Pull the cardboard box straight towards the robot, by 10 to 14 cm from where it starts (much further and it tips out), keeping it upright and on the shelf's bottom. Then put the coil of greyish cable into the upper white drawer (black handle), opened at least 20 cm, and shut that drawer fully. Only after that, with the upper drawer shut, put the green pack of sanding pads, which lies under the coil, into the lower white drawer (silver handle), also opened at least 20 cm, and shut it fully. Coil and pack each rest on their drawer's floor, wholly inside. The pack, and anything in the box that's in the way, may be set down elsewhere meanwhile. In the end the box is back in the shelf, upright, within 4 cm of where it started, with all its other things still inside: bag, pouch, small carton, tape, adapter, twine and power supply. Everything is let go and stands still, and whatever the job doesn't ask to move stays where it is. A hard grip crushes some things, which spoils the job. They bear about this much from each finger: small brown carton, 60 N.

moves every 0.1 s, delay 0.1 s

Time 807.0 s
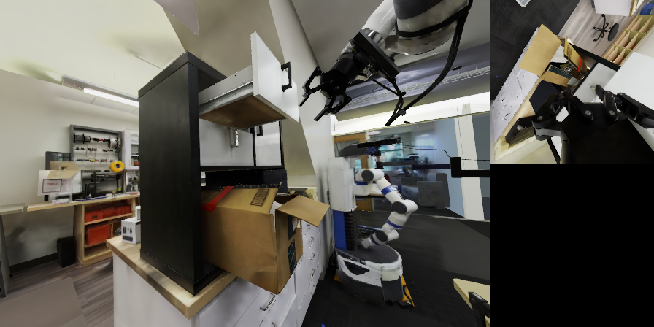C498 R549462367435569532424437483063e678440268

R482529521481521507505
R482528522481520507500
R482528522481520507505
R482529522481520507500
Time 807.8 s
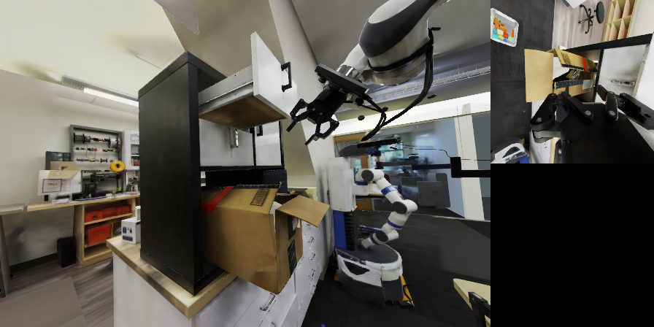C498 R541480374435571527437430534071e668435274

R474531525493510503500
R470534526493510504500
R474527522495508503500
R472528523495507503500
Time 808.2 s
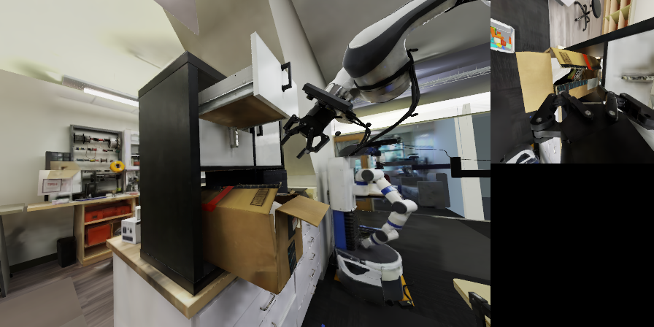C498 R536491379435571527443431545071e661431282

R468527522495507504500
R463529523494507505500
R466523521495505504500
R464525523497504503500
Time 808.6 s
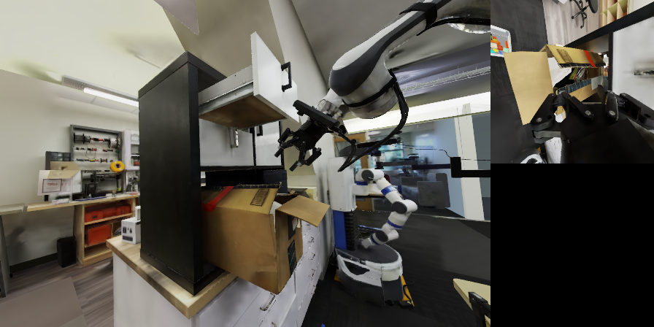C498 R531501383435571527448432552071e654429290

R462525526498503503500
R460527527499502503500
R464523524499502503500
R466521524
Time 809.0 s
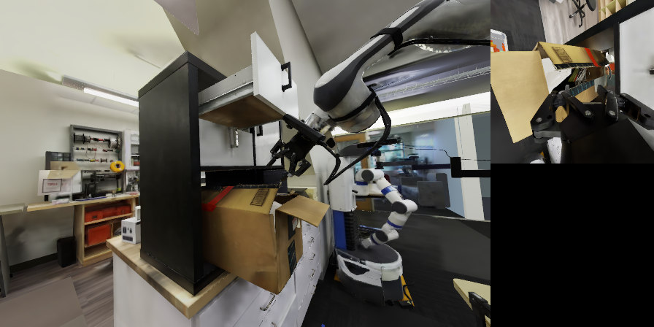C498 R524509388434570527451432555071e646428300

R469517523
R471513521
R474511520
R477509518
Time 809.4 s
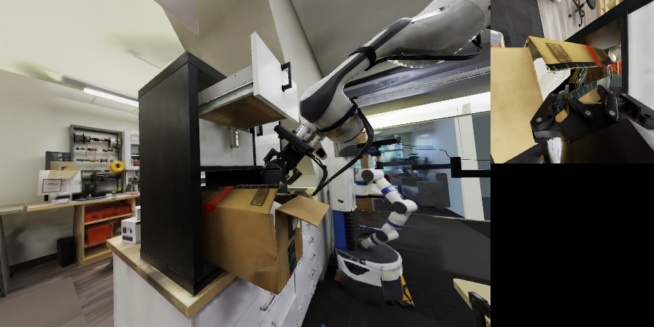C498 R518515391434570527451433555071e640429307

R479507516
R481505515
R482505514
R482505514
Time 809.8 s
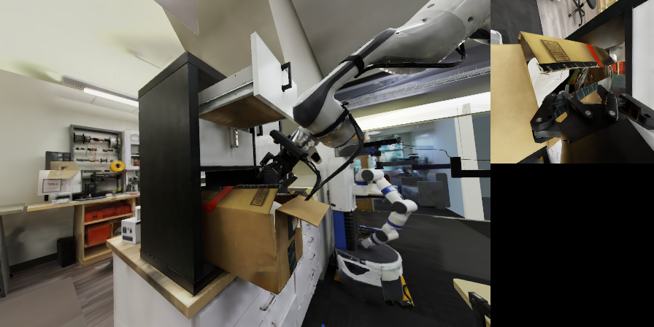C498 R515518394434570527451433556071e636430311

R483505514
R484504513
R486502512
R487500510
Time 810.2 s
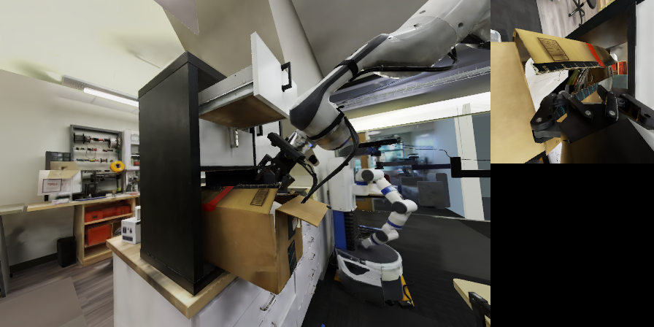C498 R513520395434570527451433555071e634431313

R489499510
R489498509
R491499508
R493501506
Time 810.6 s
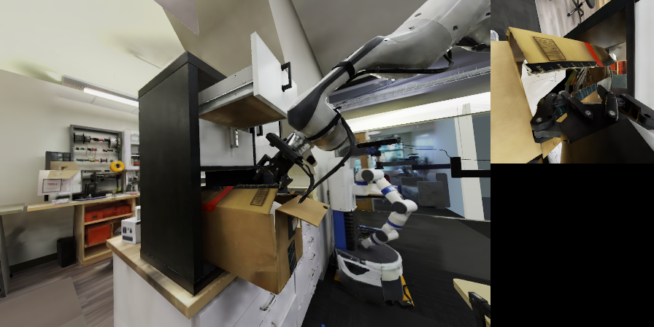C498 R512519397433569527452432556071e633432314

R496501503
R498501500
hold
R501498498
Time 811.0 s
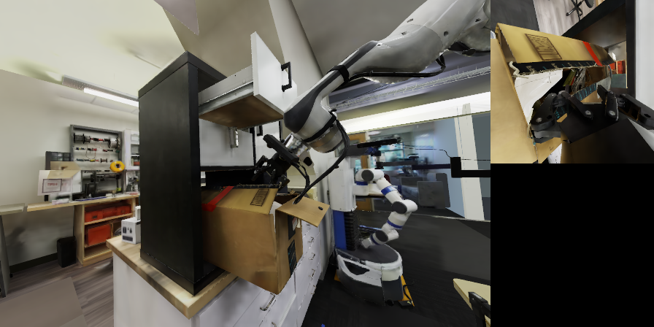C498 R510520398433569528453432556071e631432316

R502498498
R503498499
R503498499
R503498499
R503498499
R503498499
R503499499
R492505506498503500500
R482512512495507500500
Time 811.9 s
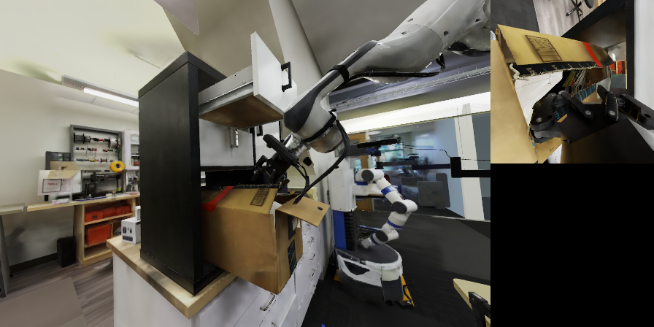C498 R509520398433569528453432556071e631432317

R472518518492510500500
R463525523491511500500
R460532526492509499500
R459535526493507498500
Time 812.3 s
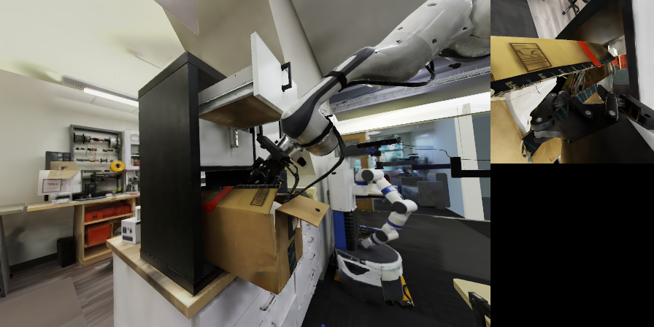C498 R505522400435571528459436565071e627434320

R462536523493504496500
R466535519493503495500
R471533515493503495500
R475531512494503494500
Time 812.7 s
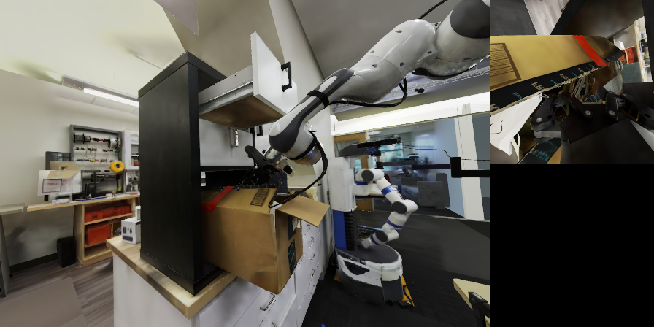C498 R496530405438574526461442571071e619440326

R478529509496502494500
R481527508498501494500
R485522507500501495500
R487520507502500496500
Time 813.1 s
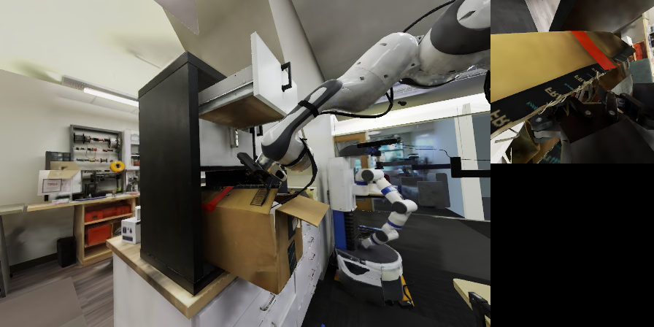C498 R491536407441577524461446575071e613444329

R489519506503499496500
R490519506504498496500
R492516506504499496500
R491516507505499496500
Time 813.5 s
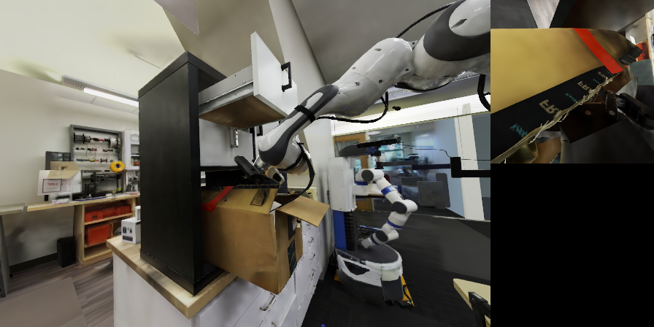C498 R489539407442578524459446574071e610446330

R491516507505499496500
R490517507505499497500
R490517507505499497500
R491515507504499497500
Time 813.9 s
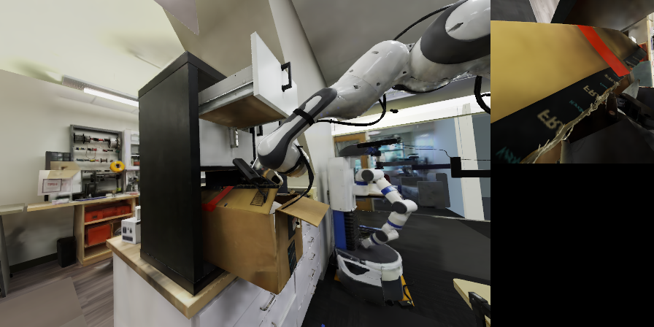C498 R488541408442578525457445571071e609447330

R493513506504499497500
R494511506503500498500
R495510505503500498500
R495510505503500498500
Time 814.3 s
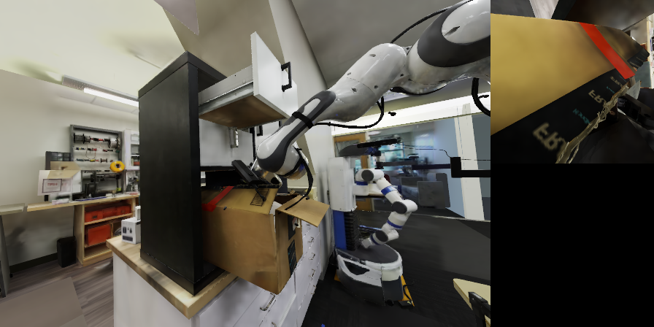C498 R487542408442578526456444570071e608448331

R495510504502500497500
R495509504
R496507503
R497503502
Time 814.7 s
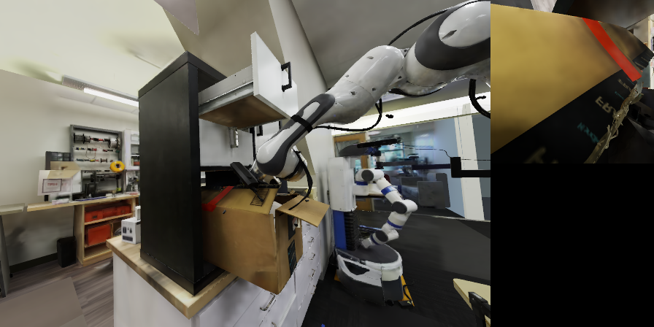C498 R487544409444578527455443569071e606449331

hold
hold
R502500500
R502500500
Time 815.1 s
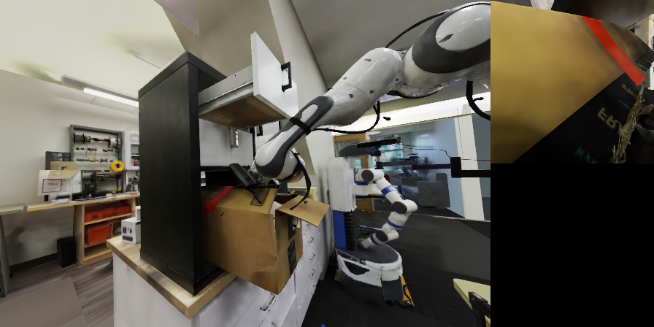C498 R486544410444578528455443569071e605450331

R502500500
R502500500
R502500500
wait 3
R501499499500500500460
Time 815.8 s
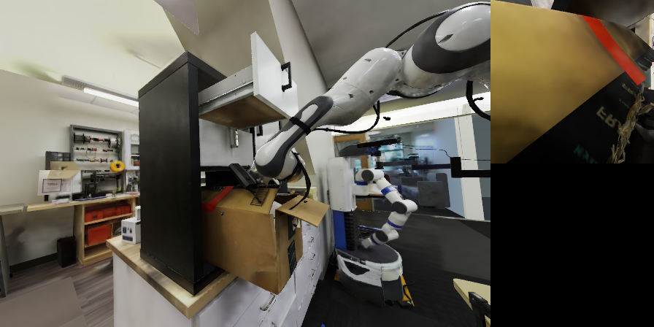C498 R486545410444578528455444569071e605450331

R501499499500500500460
R501499499500500500460
R501499499500500500460
R501499499500500501460
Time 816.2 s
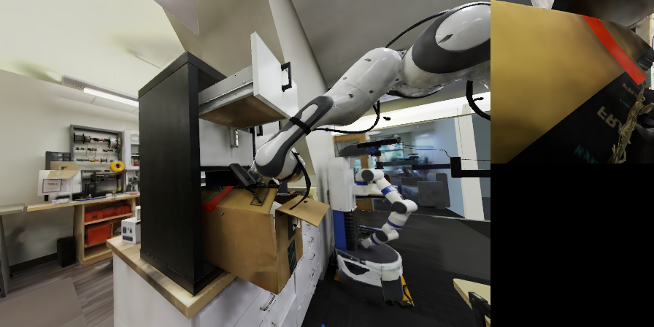C498 R486545410445579528455444569063e605450331

R501499499500500501460
R501499499500500501460
hold
hold
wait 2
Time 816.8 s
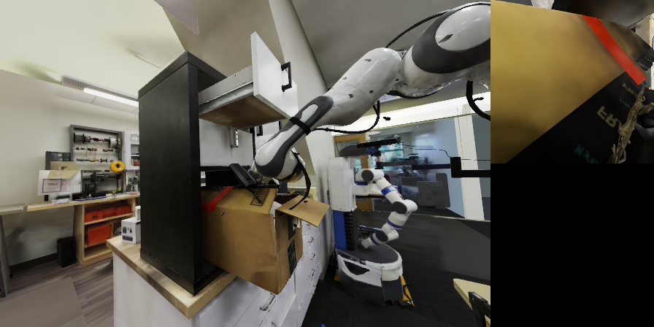C498 R486545410444578527455444569063e605450331

hold
hold
hold
hold
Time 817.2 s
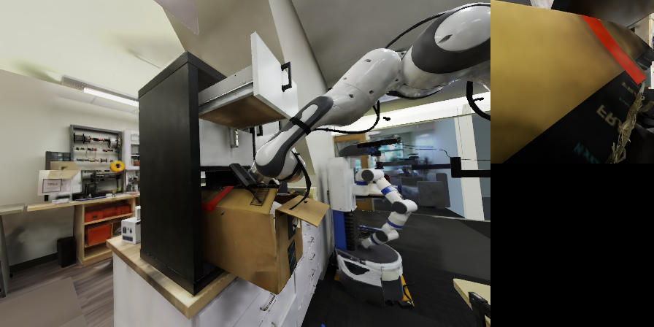C498 R486545410444578528455444569063e606450331

hold
hold
hold
hold
R505490498501500501490
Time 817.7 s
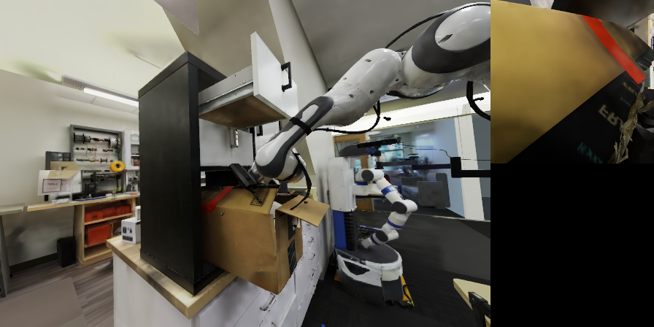C498 R486545410444578528455443569063e606450331

R508481496502500503490
R511473494503500504490
R512468492503500504460
R517465488503500505460
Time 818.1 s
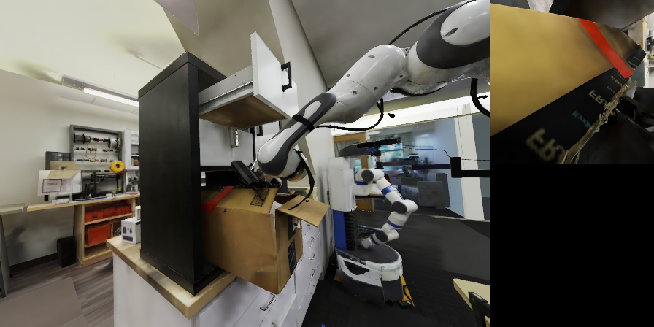C498 R488540410442576530457440567058e608448330

R521464485502500505460
R527464482503499505460
R532464481503499505490
R536463479503500505490
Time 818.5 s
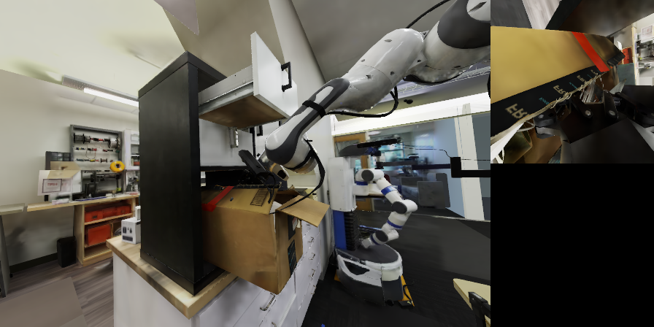C498 R493531407438571532460436565058e615442327

R539463478503500505490
R544462475502500503490
R548461473501500502460
R551460471500500500460
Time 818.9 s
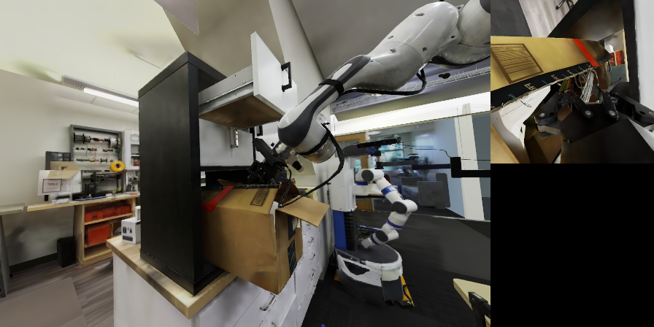C498 R504521401434567535463432563047e626435320

R500500500500500500460
R500500500500500500467
R490509506499500500476
R490508507499501500492
